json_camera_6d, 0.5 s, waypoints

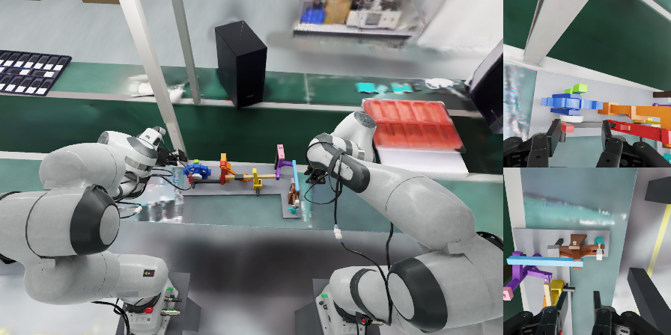R 215 37 1049, -27 49 83, 4 87 -49, 32. L -295 -25 1139, 44 14 89, 87 -30 -38, 50. Camera 1185, 2 -53 -85
{"right": {"position": [0.215, 0.037, 1.049], "rotation": [0.962, 0.101, 0.254, 0.039, 0.868, -0.494], "gripper": 0.032}, "left": {"position": [-0.295, -0.025, 1.139], "rotation": [-0.209, -0.944, 0.254, 0.875, -0.297, -0.384], "gripper": 0.050}}

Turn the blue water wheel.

{"right": {"position": [0.215, 0.037, 1.049], "rotation": [0.962, 0.101, 0.254, 0.039, 0.868, -0.494], "gripper": 0.032}, "left": {"position": [-0.326, -0.012, 1.104], "rotation": [-0.211, -0.947, 0.244, 0.842, -0.302, -0.446], "gripper": 0.050}}
